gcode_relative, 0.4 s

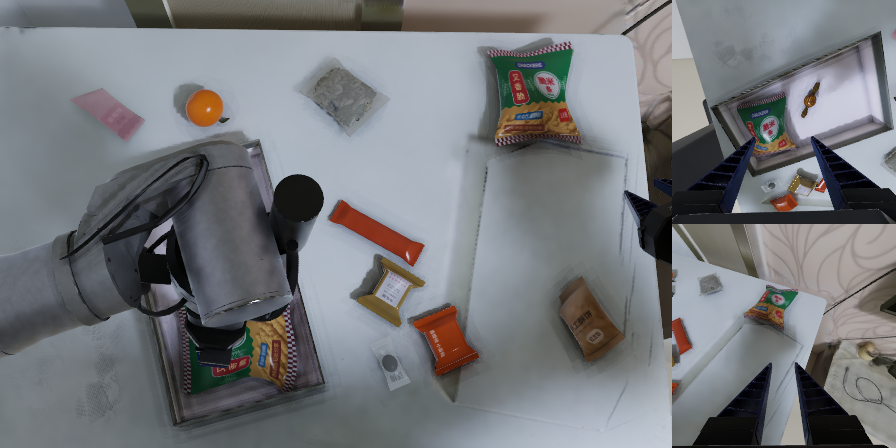R 475 -292 95, 64 30 -71, 41 -91 0, 35. L 345 159 91, 1 18 -98, 100 -9 0, 82. Camera 189 38 913, 28 0 -96, 2 -100 0

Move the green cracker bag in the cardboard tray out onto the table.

T1 G91 G1 X0.0 Y0.0 Z0.0 A0.0 B0.0 C0.0 S35.9
T2 G91 G1 X-20.1 Y-4.7 Z-2.8 A-1.8 B0.3 C6.8 S82.9
